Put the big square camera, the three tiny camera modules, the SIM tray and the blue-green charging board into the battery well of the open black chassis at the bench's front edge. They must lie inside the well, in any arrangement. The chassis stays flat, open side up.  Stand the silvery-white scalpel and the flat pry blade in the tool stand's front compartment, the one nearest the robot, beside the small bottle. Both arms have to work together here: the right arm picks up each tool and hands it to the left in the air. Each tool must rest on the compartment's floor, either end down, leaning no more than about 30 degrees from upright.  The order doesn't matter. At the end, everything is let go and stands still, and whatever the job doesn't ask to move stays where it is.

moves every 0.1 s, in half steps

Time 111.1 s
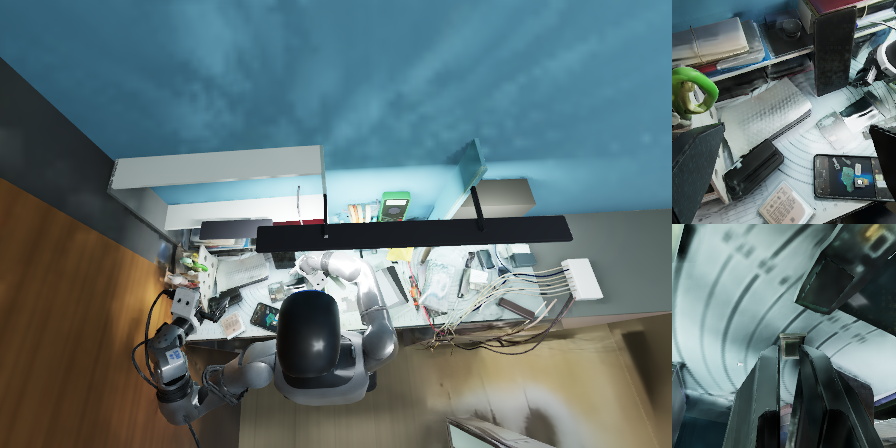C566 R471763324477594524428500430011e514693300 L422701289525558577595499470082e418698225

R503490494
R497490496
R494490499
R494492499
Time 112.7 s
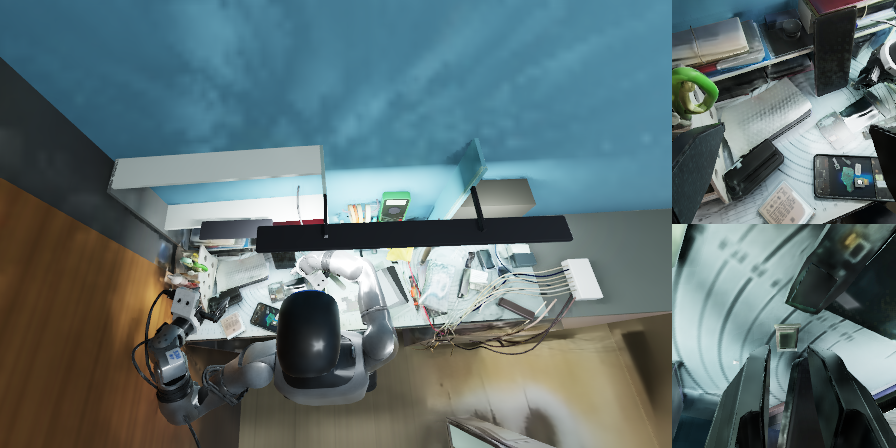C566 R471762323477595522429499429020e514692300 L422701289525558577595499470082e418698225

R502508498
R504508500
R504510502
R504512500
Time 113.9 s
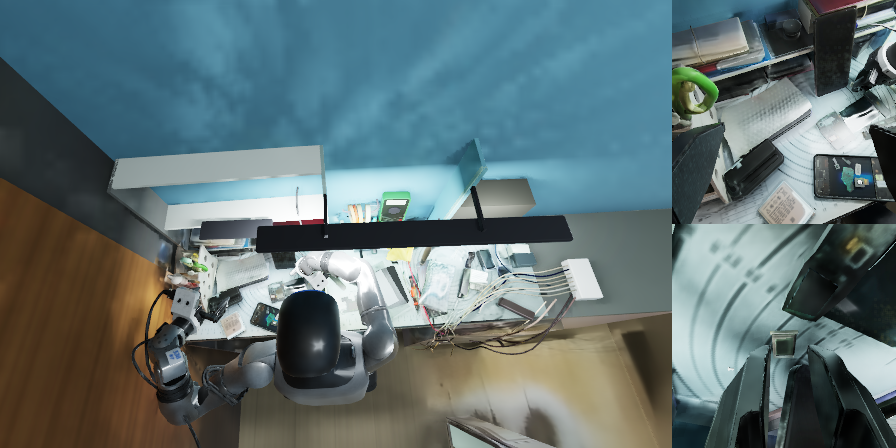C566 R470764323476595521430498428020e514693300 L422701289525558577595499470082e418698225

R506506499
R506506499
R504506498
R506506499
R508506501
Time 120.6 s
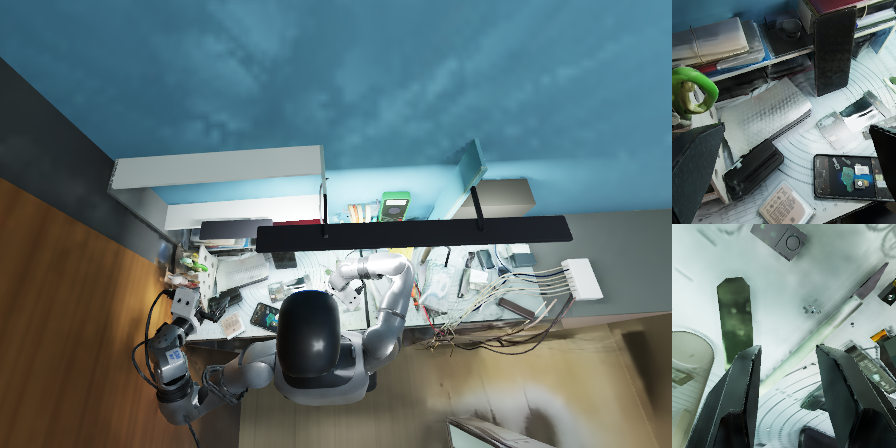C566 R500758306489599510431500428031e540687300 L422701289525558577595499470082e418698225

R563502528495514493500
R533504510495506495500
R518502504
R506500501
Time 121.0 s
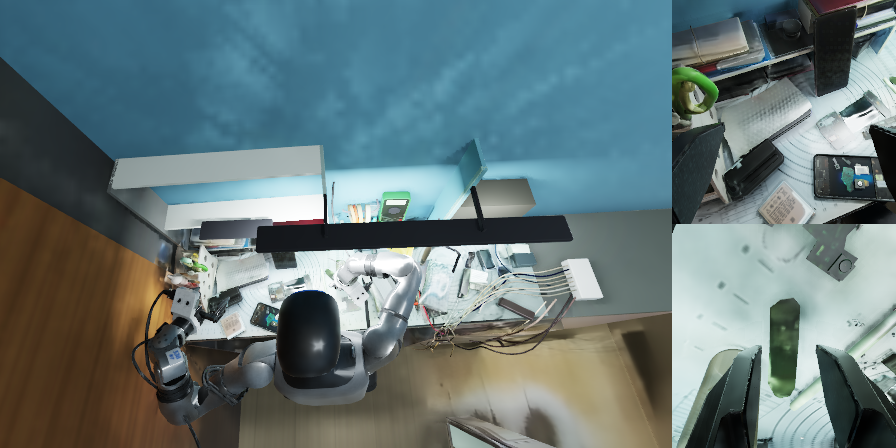C566 R505758308491599508428499431031e543686299 L422701289525558577595499470082e418698225

R504500500
R504500500
R504500500
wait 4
R502510498
R503520494
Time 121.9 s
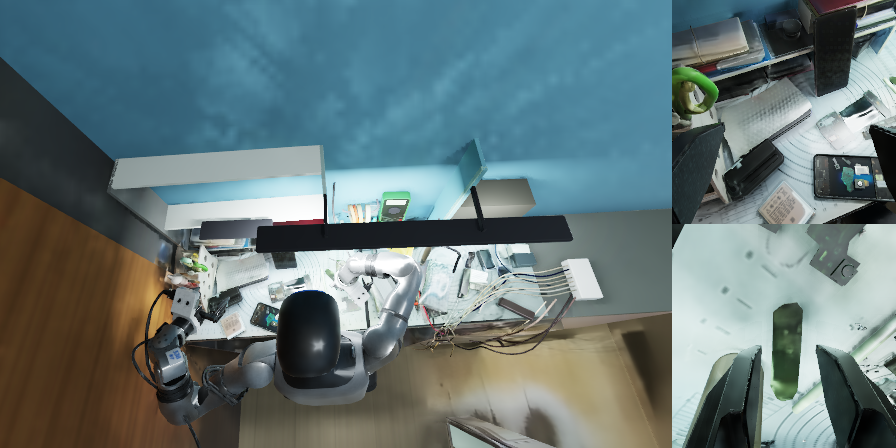C566 R506759308492599508428500431031e543686299 L422701289525558577595499470082e418698225

R502526496
R498524498
R498516502
R498510500
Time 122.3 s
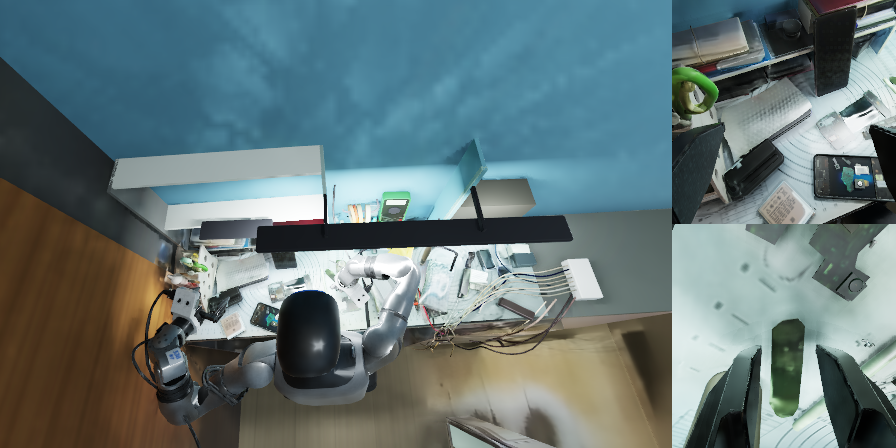C566 R506762308492599508428500431031e543689299 L422701289525558577595499470082e418698225

R500508500
R498510498
R498510498
R498510498
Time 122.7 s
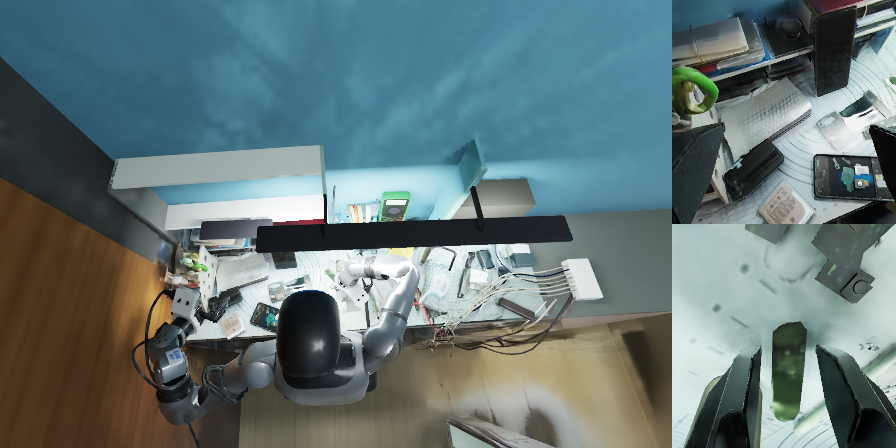C566 R506764308492599508428500431031e543689299 L422701289525558577595499470082e418698225

R500508498
R500506498
R498506498500500500469
R498506498500500500469
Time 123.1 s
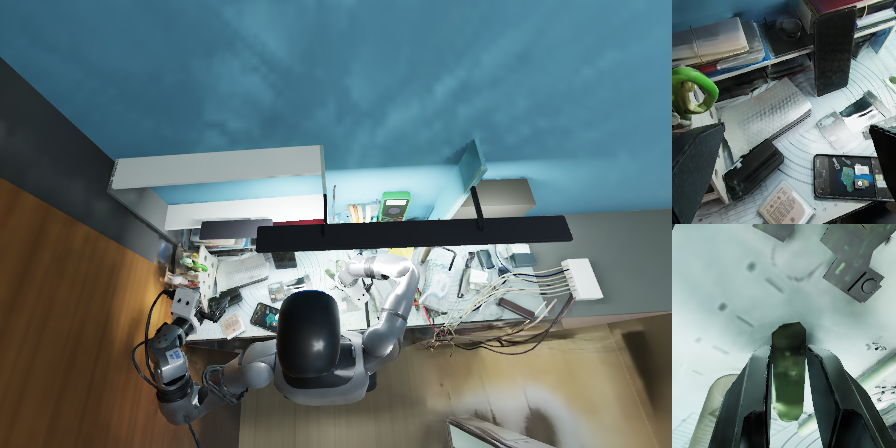C566 R506764308492599509427501431018e543689299 L422701289525558577595499470082e418698225

R497506494498500502483
R497506494498500502483
R497506494498500502483
R497506492
R497506494
R497506494
R497506494
R497506494
R497506494
R497506494
R497506494
R498502496
R498498496
R493498489498514502490
R490498485500528500490
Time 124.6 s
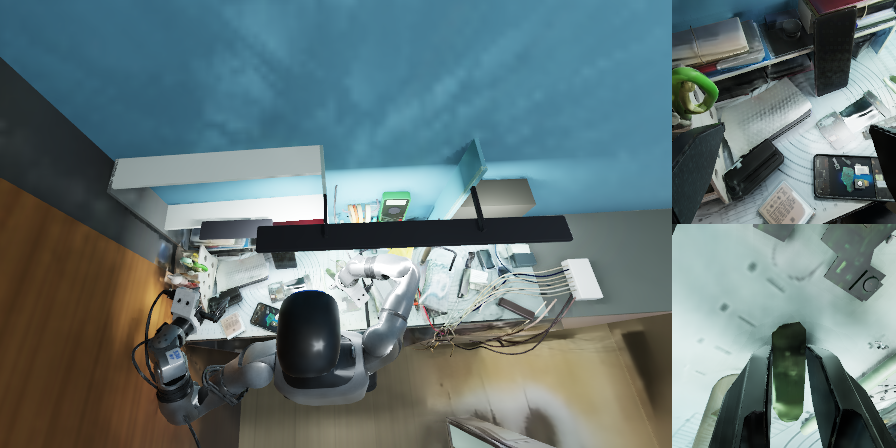C566 R506764308493599510425501434018e543690299 L422701289525558577595499470082e418698225

R483498476498544502490
R479496471498552504490
R479496475498548504490
R481494477498540504490
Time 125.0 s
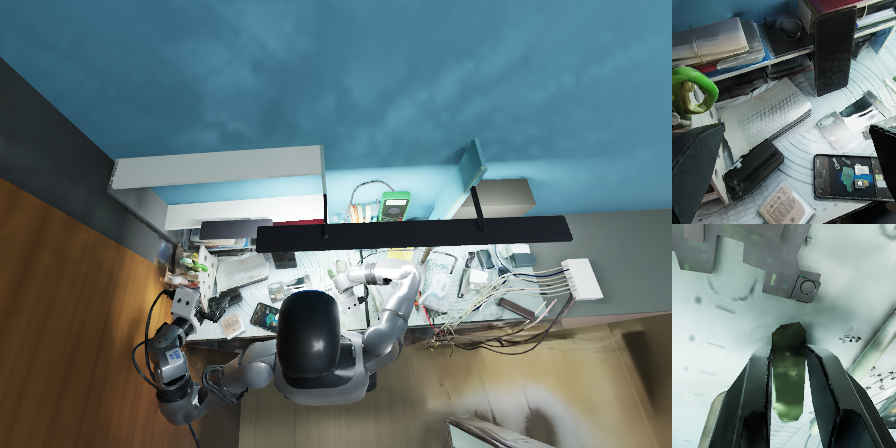C566 R504763305495599512410501457018e544693298 L422701289525558577595499470082e418698225

R488496486500524502490
R491500489498510502490
R493502493498502502514
R495502493498502502514
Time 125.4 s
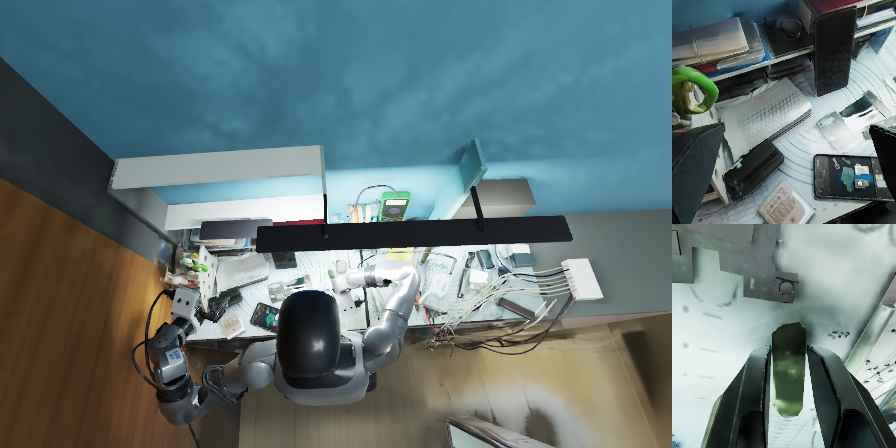C566 R503763304496599512407501464025e544694298 L422701289525558577595499470082e418698225

R495500493498502502511
R495500493
R495500493
R497500494
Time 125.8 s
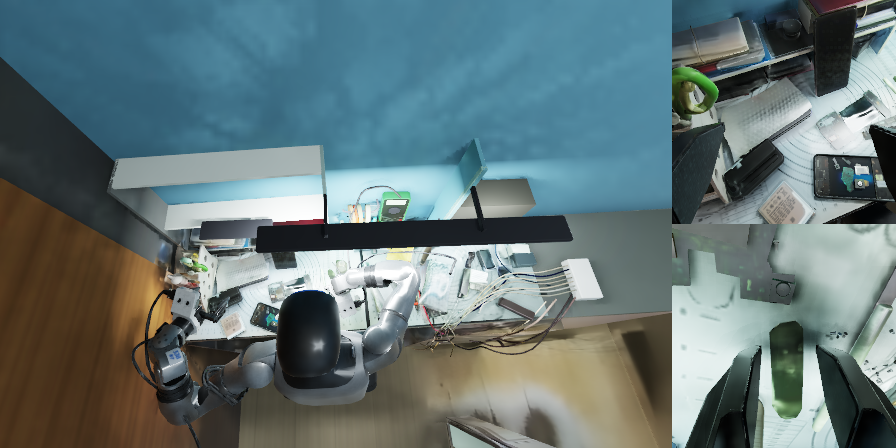C566 R503763304496599512407500464031e544694298 L422701289525558577595499470082e418698225

R497500496
R493500509498496500500
R489500523500494500500
R488498531500494500500
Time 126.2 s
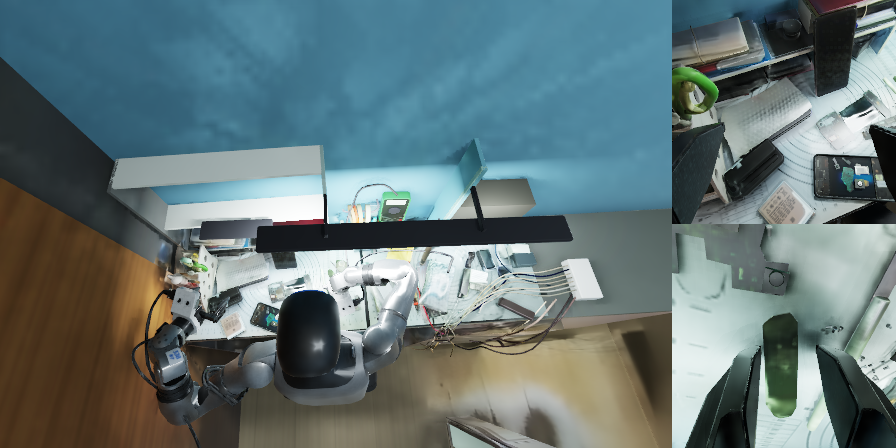C566 R501763305495599511407500462031e543694298 L422701289525558577595499470082e418698225

R490498533500494500500
R493500523
R499502512
R499504506
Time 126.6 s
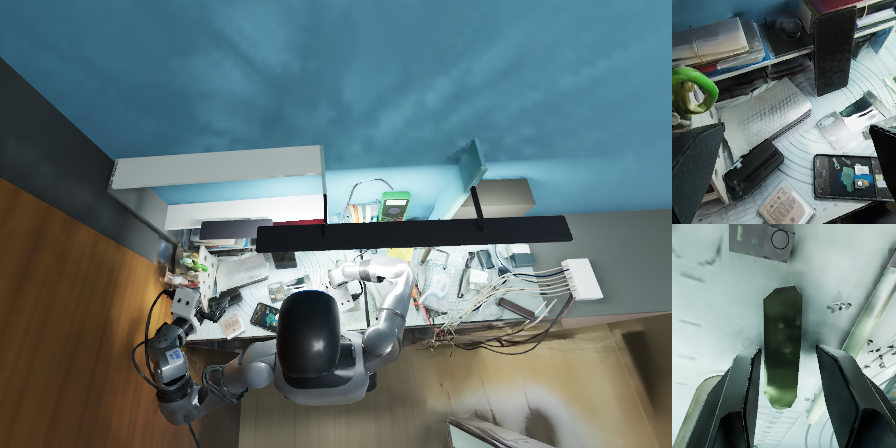C566 R500764308495599510408499460031e541694299 L422701289525558577595499470082e418698225

R500506504
R502506504
R500506502
R502506502502500500469
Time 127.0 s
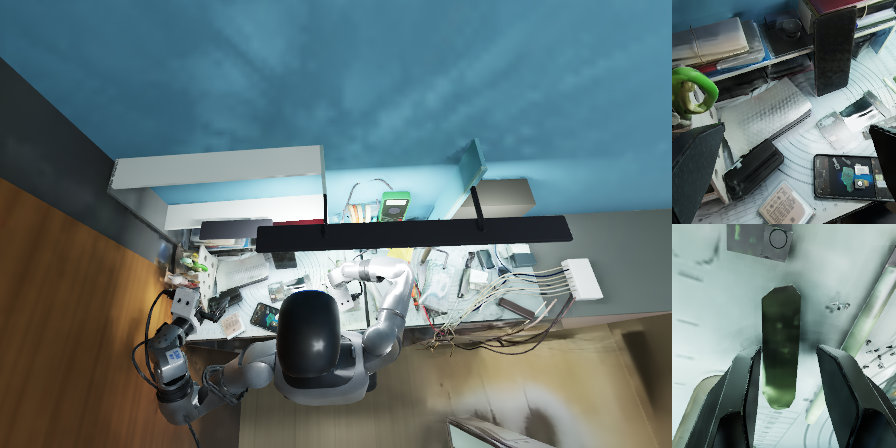C566 R500764308495599511408500460026e540694299 L422701289525558577595499470082e418698225

R502506502502500500469
R498506500500500502481
R498506500500500500481
R500506500500500500481
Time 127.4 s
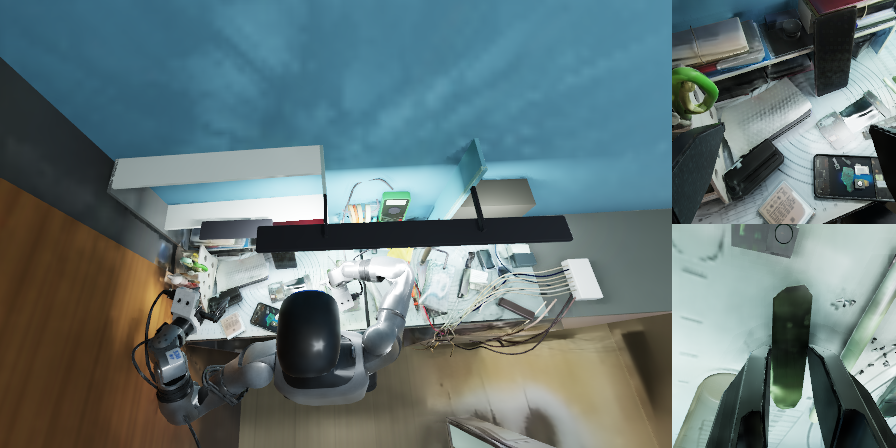C566 R500764309496599511408500461020e540694299 L422701289525558577595499470082e418698225

R500506498
R498506498
R498506498
R498506498
R498506498
R498506498
R498506498
R498506498
R499486494
R499464490498502502490
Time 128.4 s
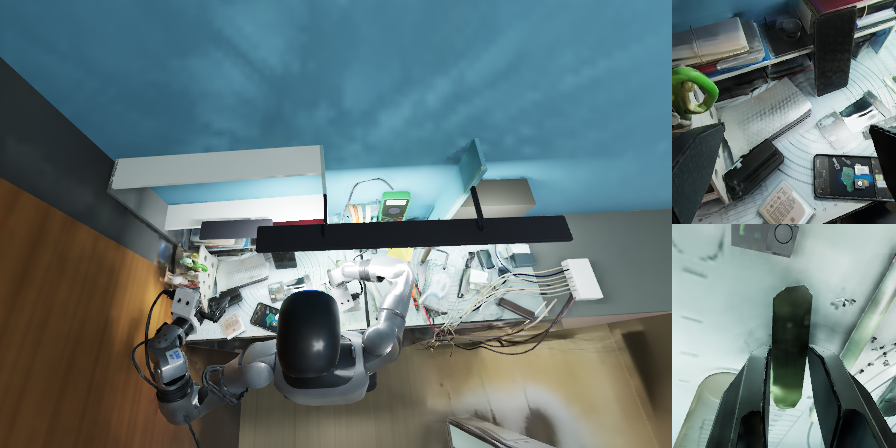C566 R500763308496599511408500461020e541693299 L422701289525558577595499470082e418698225

R500446480488522501490
R495438473480542500490 Le506486485
R491440461470560500490 Le508484481
R487442456466570500490 L502496500
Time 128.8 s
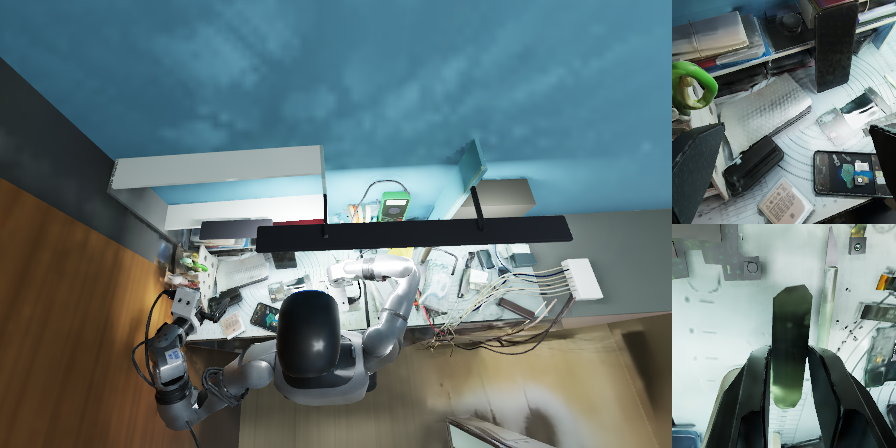C566 R500753303497600499401497486020e543689299 L422702288525559577595499470082e418696223

R479444461461576503490 L502494502
R468446468459578507490e508504497
R454450480460574515490e504510498
R445454487459570519490 Le508482483
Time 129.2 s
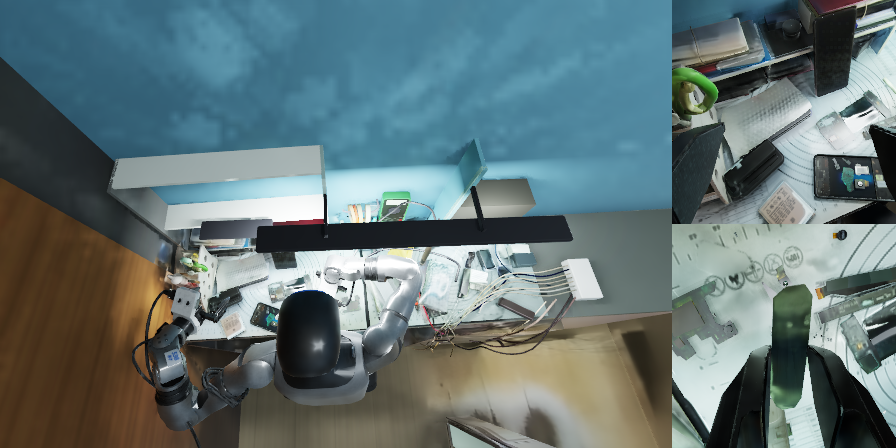C566 R494745297487596477405495532020e544690298 L422701289525559577595499470082e419697222

R432456498461566525490 L502516504507496493460e515508478
R425460505460566529490 L507528509516494484460
R416462512462566534490 L514552516525492473461
R409462517461566536490 L520572519528492467480
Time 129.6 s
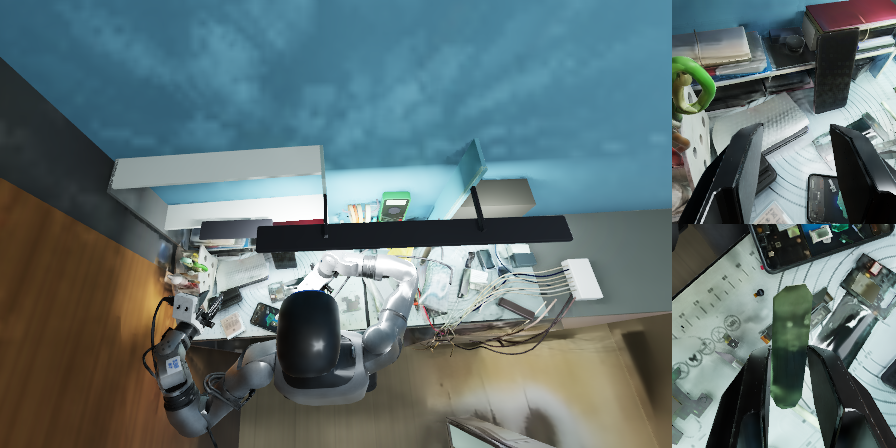C566 R481739296460584464426493567020e542694298 L422706290526544586597489476033e424705219

R401462520467566538490 L521580523530490467492
R397460522471566539490 L523578523528492469500
R391462521481564540490e461562489 L522562519523496477500
R386462522487566539490e448570484 L520546515516498484500
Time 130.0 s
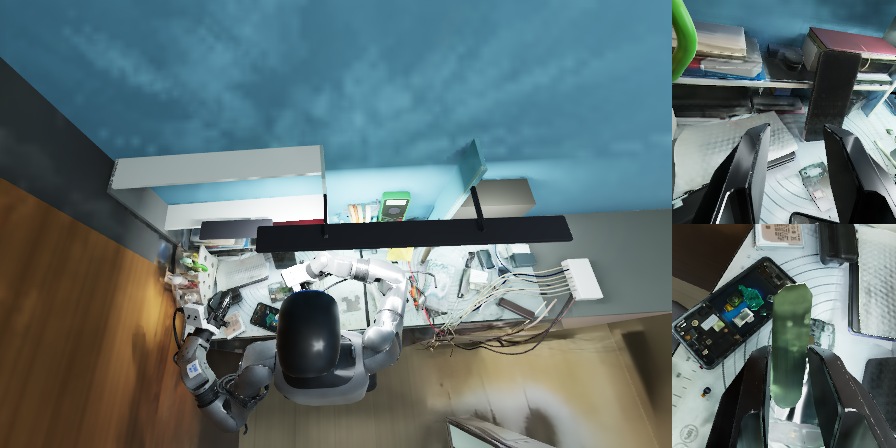C566 R462734298429565472459494591020e536703297 L424719293525523594595474481029e437721218

R378462523497566538490 L513524510509500495500
R378464525504566537490 L511510505
R381470520510562533490 L510500503
R388476523514560530490 L508500501
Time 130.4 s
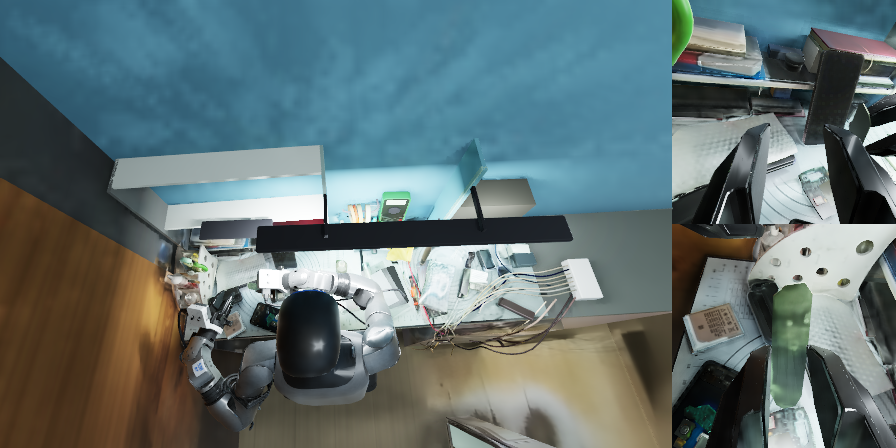C566 R439728299411546502497490599020e521715291 L424721294525520595594473481029e440723219

R416482524516548520490 L508498501
R441492521513534512490 L508498501
R474496517511518505490 L508498501
R487498506508508503490 L506498501
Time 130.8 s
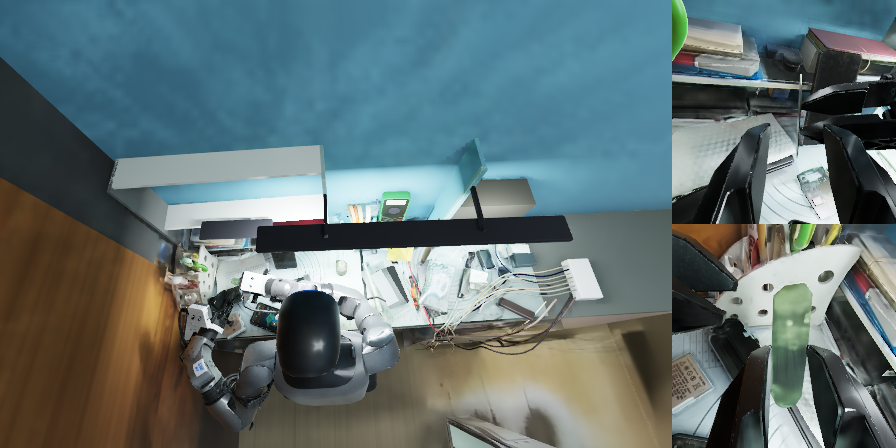C566 R429727301411539521517485597020e512717286 L425721294526520595594474480029e440723219

R498498502506502503490
R496496498
R497494496
R496494498
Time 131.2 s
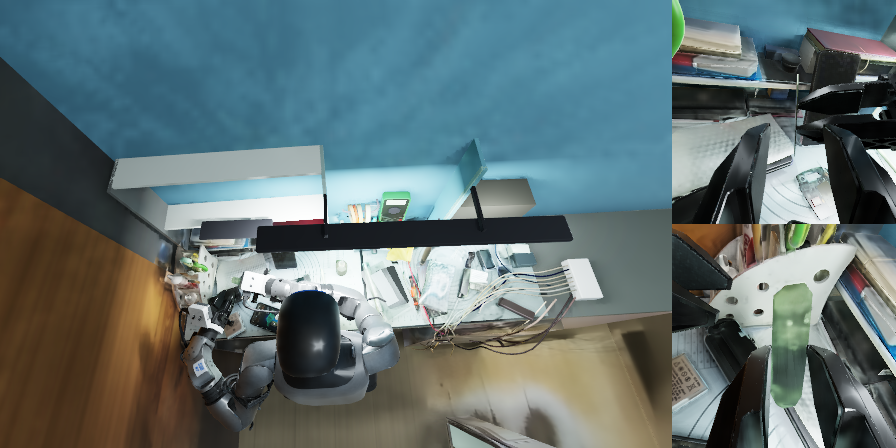C566 R429727302411539523518484597020e512717286 L425721294526520595594474480029e440723219

R497494496
R498496496
R498496496
hold
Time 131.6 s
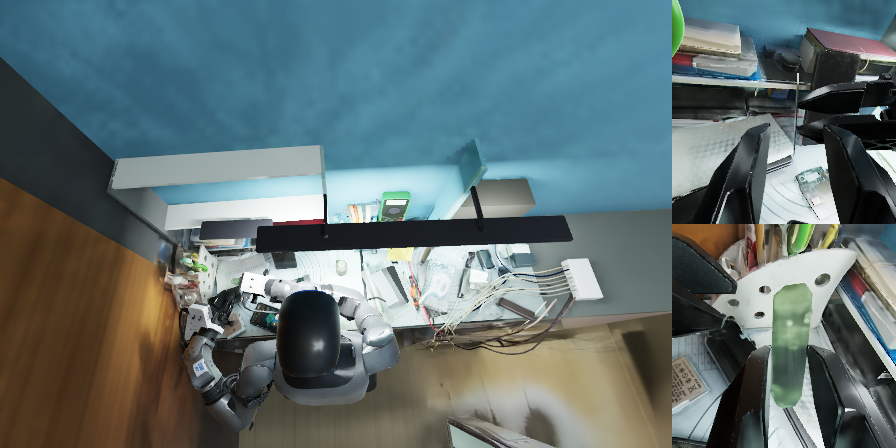C566 R429726301410538522517483597020e512717286 L425721294526520594594474480029e439723219

hold
hold
L504494519
L510488537
L515484546
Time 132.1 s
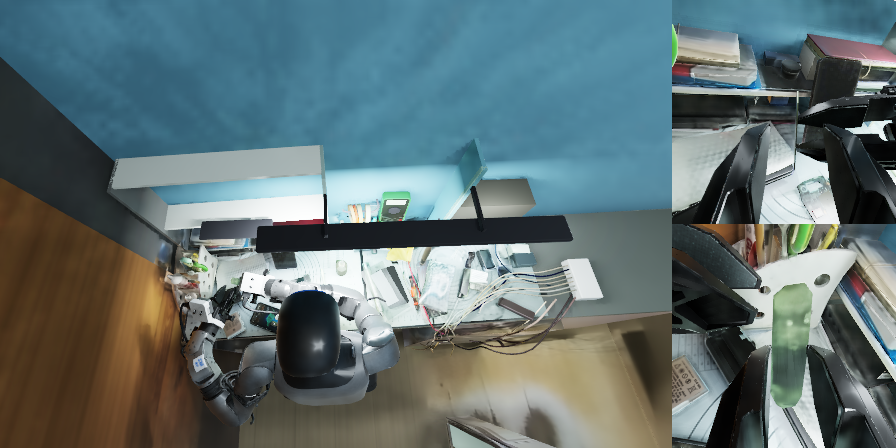C566 R429726301410538523517483597020e512717286 L426719298526520595595475480029e437724221

L515486544
L509494527
L505500511
L502502502498500498471
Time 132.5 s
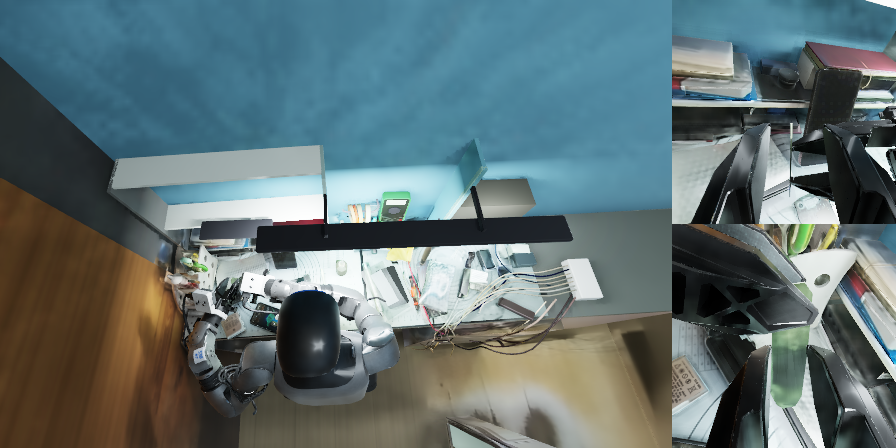C566 R429726301410538523517483597020e512717286 L427718303526521594594474480022e434725226

L502500502500502498471
L502498502500502500486
L506498501
L504498500
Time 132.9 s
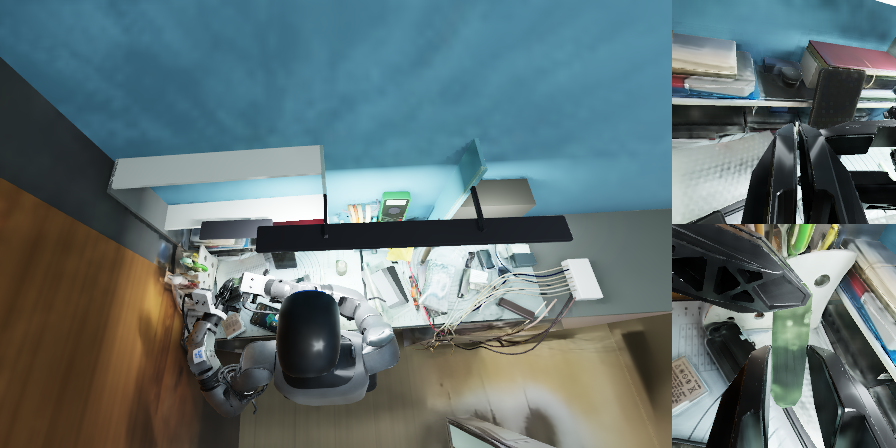C566 R429726301410538523517483597020e512718286 L427718303525521594595474481001e434724226

L504500500
hold
hold
hold
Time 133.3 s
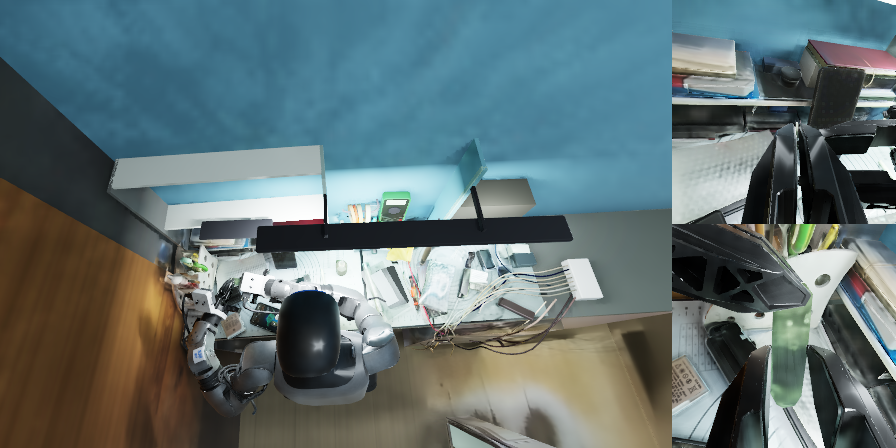C566 R429726301410538522517483597020e512718286 L427718303525522594595474481001e434724226

hold
R500500502500500500516
R500500502500500500516
R500500502500500500512
L490500501500494502500
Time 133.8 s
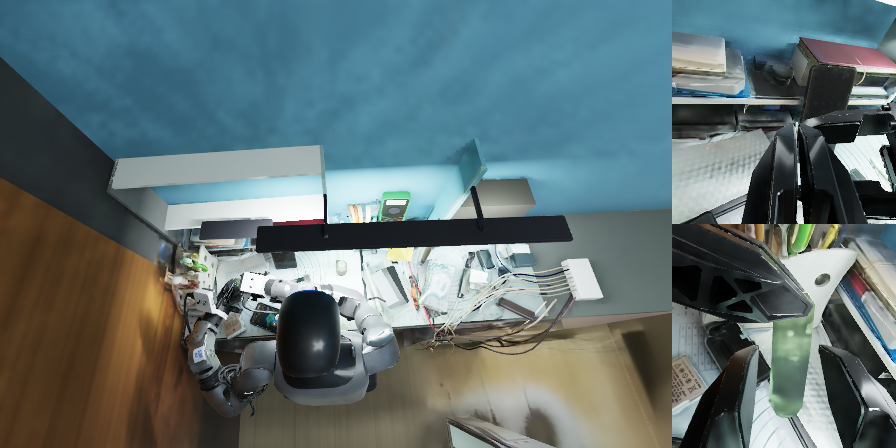C566 R429726301410538522517483597034e512718286 L428718302528521594594473478001e434724226

L492498501
L494498499
hold
R521492494
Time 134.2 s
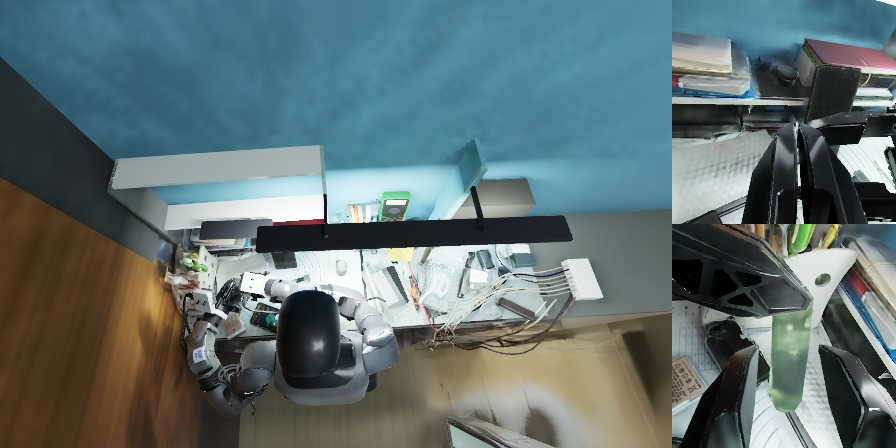C566 R429726301410538523517483597034e513718286 L428718302527522594594473480001e434724226

R544484489500500498500
R579488479495490487500
R600498472491478475500
R625518467485464458481 L483502494498492504500
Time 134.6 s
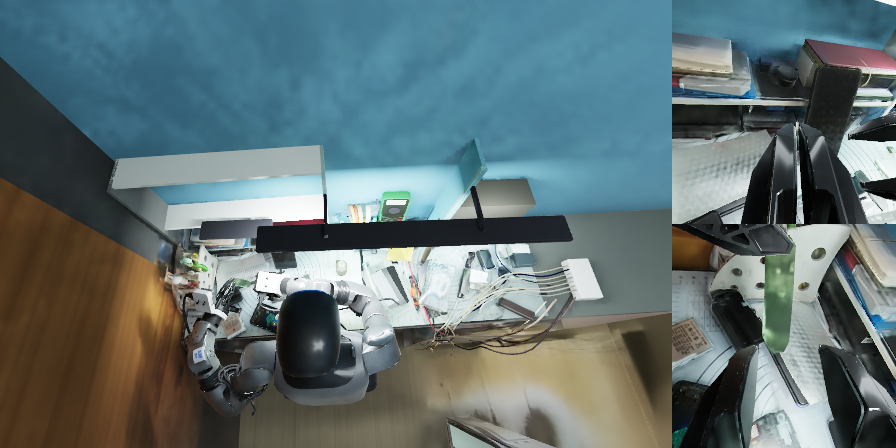C566 R444725300414547517509483598030e522716289 L427718302526521594594474480002e434724225

R634530462482452445481 L463502485495484507500
R641542465487444438490 L437502474490472515500
R639546467489440438500 L420506466486462518500
R624546471499438443500 L408506463483458520500
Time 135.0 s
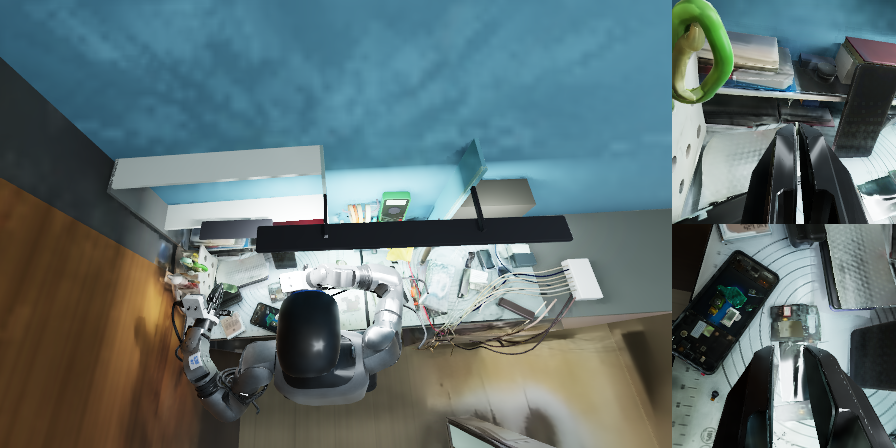C566 R468732296436576489472490596016e537703297 L417718298508528596598481497002e434722223

R610544475504438450500 L404506462483458522500
R600542488515436458500 L404506460483458522500
R599544494521434460500 L404506460483456520500
R588544503526430465500 L423504467486466516500
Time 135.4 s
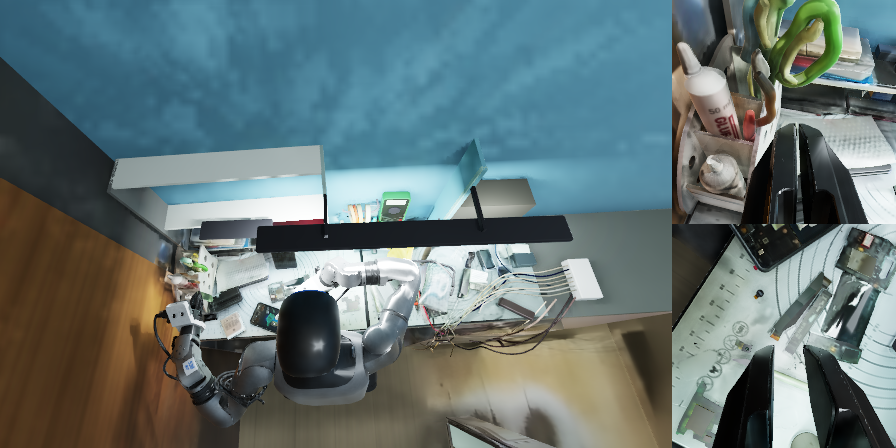C566 R486739294466591478435494576016e544691298 L402719292483536592598494521001e433720221

R577546511528426467500 L441504473488474513500e495486489
R558548523529424473500e500498500 L464504482493484507500
R545552532531424476500e492510503 L481502492498492504500
R523552543530424484500 L490500497
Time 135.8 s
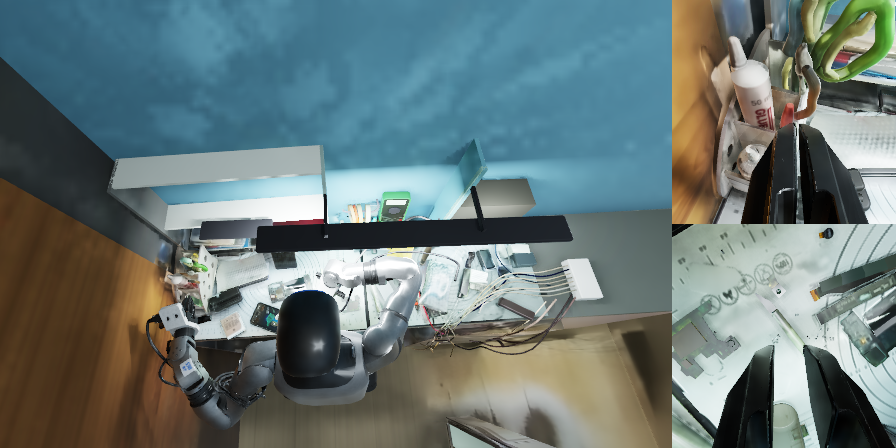C566 R495747296490598484407496536016e543690298 L397719290474538589596498529001e432719220

R510554548528422487500 L493502495
R495552554525426491500 L493502495
R487550557523430493500 L492502497
R488538547517448496500 L494502497
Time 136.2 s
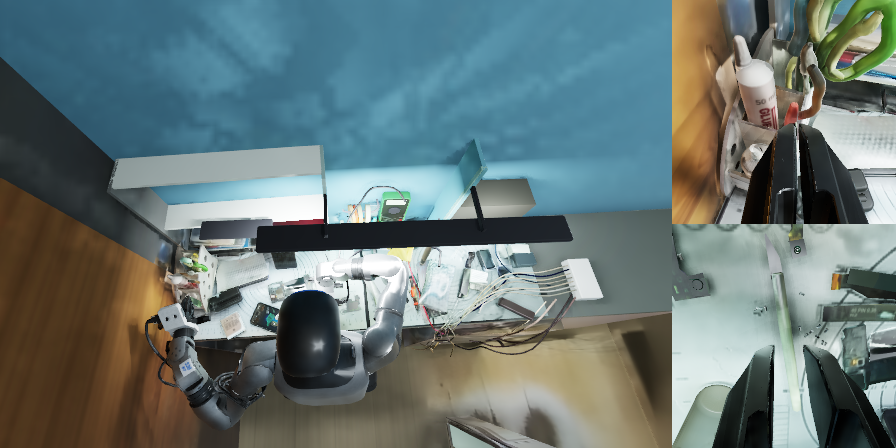C566 R492756303499600495401498489016e536692301 L396719290473538588595499530001e432718220

R495526540513466495500
R501512526508486497500
R502504516504496498500
R505498513
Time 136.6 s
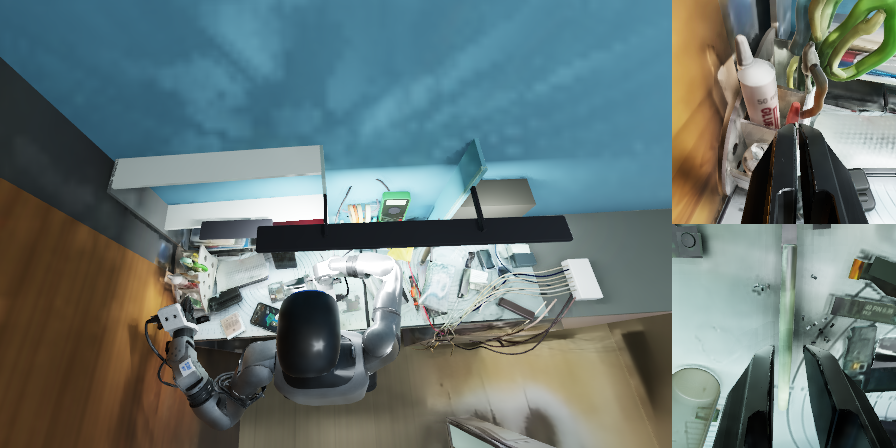C566 R492759306501600499403500477016e532693301 L396719290473538588595499530001e432718220

R503498510
R503498508
R503498510
R503498508
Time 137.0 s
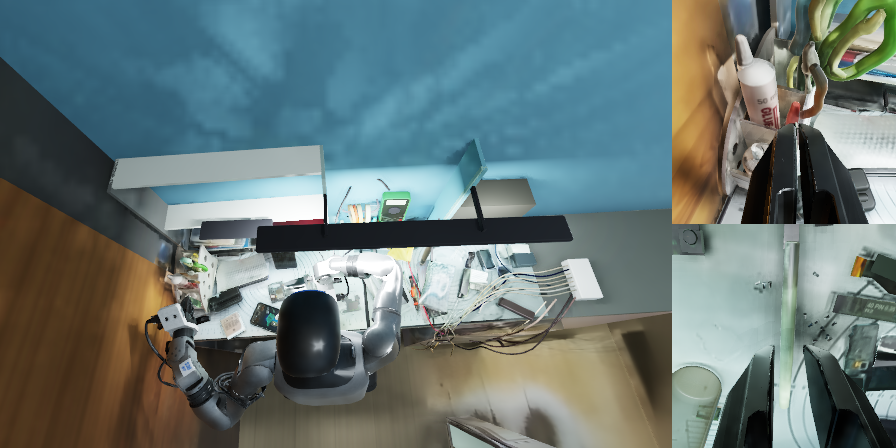C566 R492759306501600499403500477016e533693301 L396719290473538588595499530001e432718220

R501498506
hold
hold
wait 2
R500510498 L487504510
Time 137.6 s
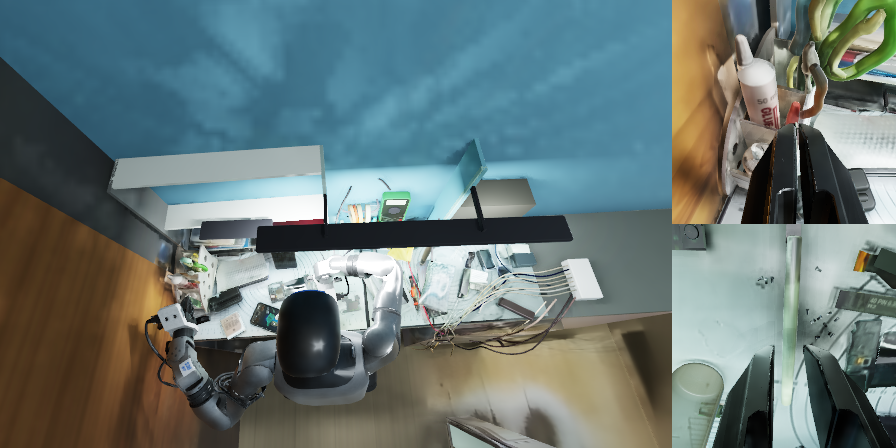C566 R492759307500600500403500477016e533693301 L396720290473538588595499530001e432718220

R500522498500502502500 L473508521500504500500
R500522498 L474516533
R502518498 L480524536500506500500
R500512498 L490530531
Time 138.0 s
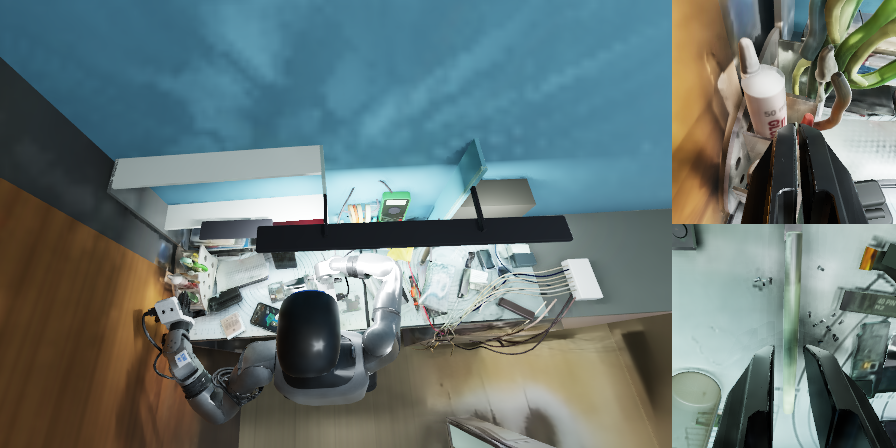C566 R492761307499600500402499479016e532694301 L392723295475539589596499528002e429718223

R500510496 L495532524
R500510496 L500536518502504500500
R502510496 L501540512
R502510496 L499548508502504498500
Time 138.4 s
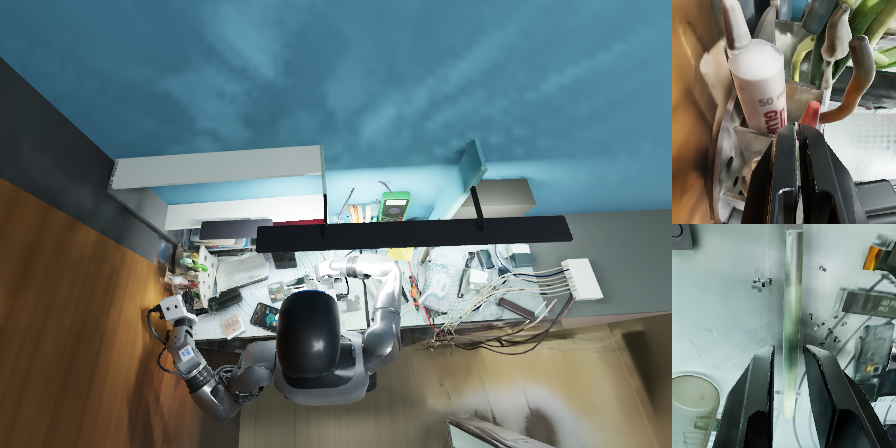C566 R492762307499600500402499479016e532695301 L391730297477540589597499526002e430720224

R500512496 L497552508502502496500
R500510496 L497548506
R501510494 L499538506
R503508494 L501526506
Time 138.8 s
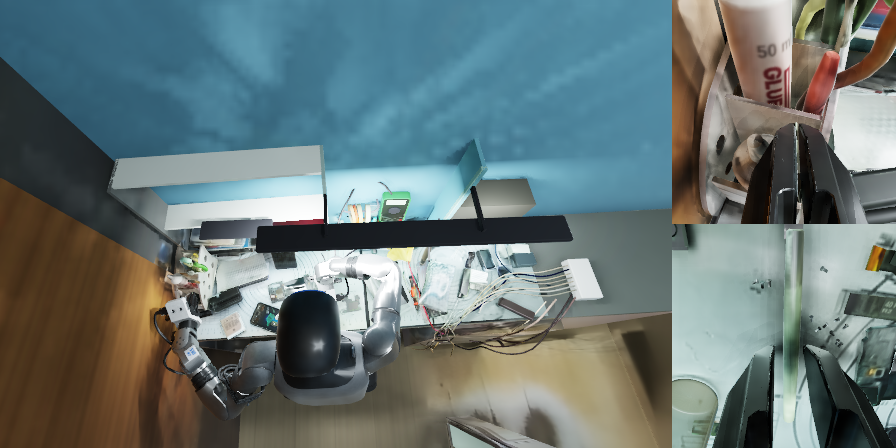C566 R492763307499600500402499479016e532695301 L391739297477540589596497526002e432723225

R502506496 L503518506
R500506496500498498484 L503508504
R500508496500498498484 L504506502
R500506496500500498494 L504504502
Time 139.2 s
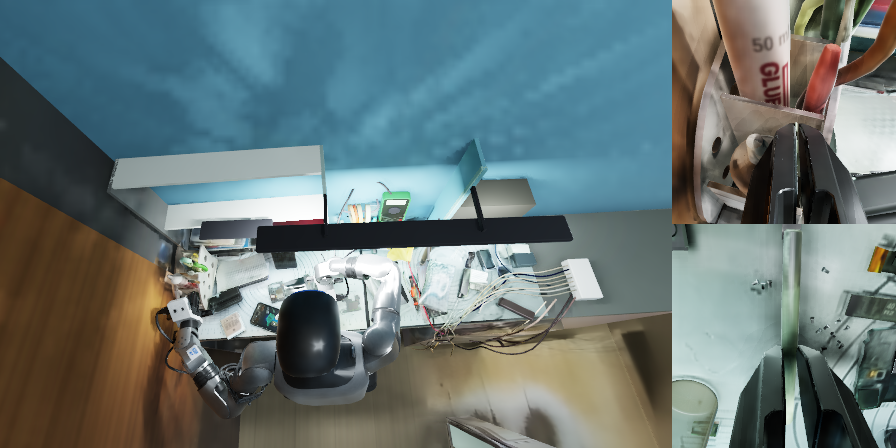C566 R492763307500600500402500479007e532695301 L391740298477538589597498525002e433723225

R501506494498500500494 L504504502
R501506494498500500494 L504504502
R501506494 L504504502
R501506494 L504504500
R501506494
R501506494
R501506494
R501484492 L502502500498500498514
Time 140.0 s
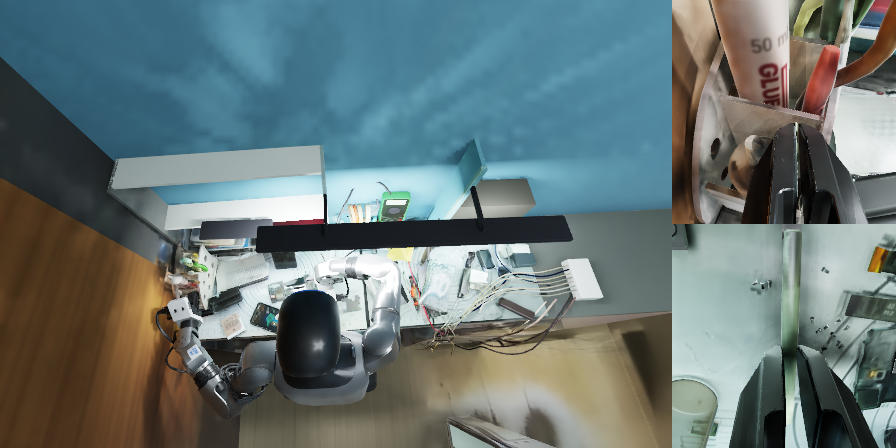C566 R492763307500600501402500479007e532695301 L391740298477539589597498525003e433724225

R503462492496502500494 L502502500498500498509
R509438475488524501494
R511424461479544504494 L500492502
R509422447469564508494 L504482486
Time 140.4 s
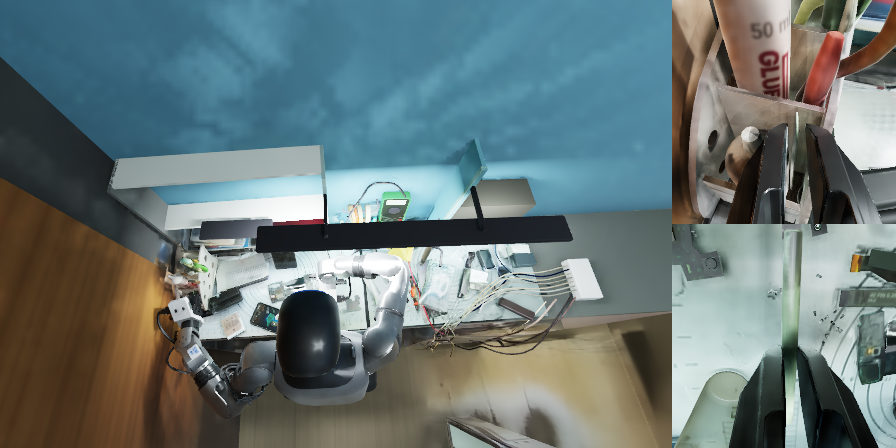C566 R495754304500600494400500497007e538691300 L391741297478540589597497526009e433723225

R501424442462574512494 L508472471
R477434455458574517494 L513460461
R458444467457570523494 L519454462
R437454484458564527494 L544440467
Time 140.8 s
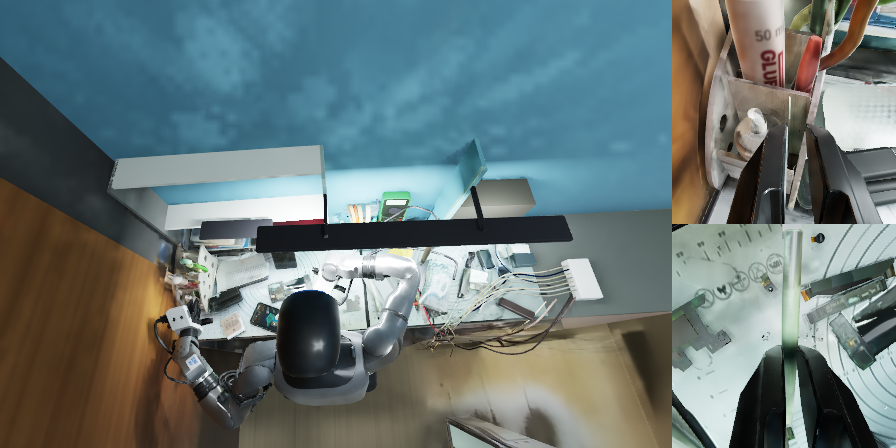C566 R492743297483595474409495541007e543690299 L394736290478540589597497526009e436721219

R428456495460564531494 L566428470504502500500
R415458504459564535494e490540497 L584424486506512497513
R408458511459566539494e486548496 L589430497511520491513
R399458516465564542494 L583446512514530484507
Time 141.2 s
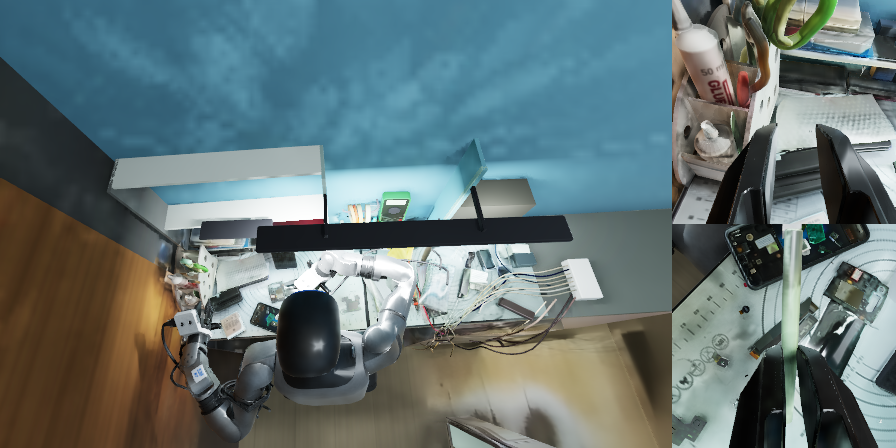C566 R477738297452581465433493574007e541697298 L409724288487536592598492517021e439718214

R395456519470564545494 L576458519517536480500
R387458517476564545494 L571466527517544476500
R383458516482564548494 L569468531519548474500
R375460515492562549494 L553476525517538478500
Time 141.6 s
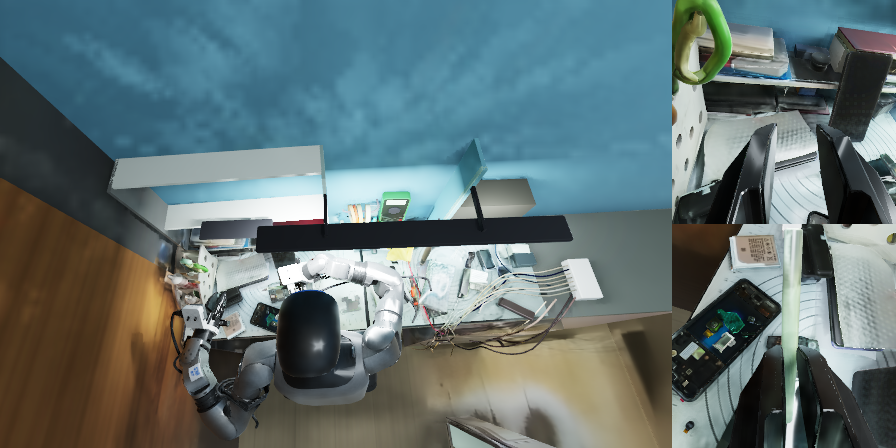C566 R457733299422559480469491595007e534707295 L421717293516526595597479490021e437718215

R372460513498562550494 L540484519514528482500
R372462513506558547494e410574447 L521492511507516489500
R379468516511556544494e405564436 L507496505503506494500
R413478524514546532494
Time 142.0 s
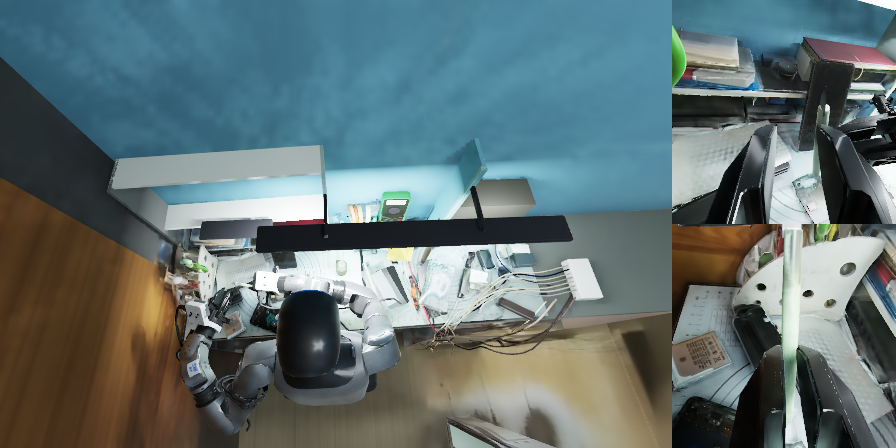C566 R434728300407535510506488599007e520719287 L425716295526521594594474480021e435719217

R441482521513534524494
R469488508510516513494
R484490498505504507494
R495492495
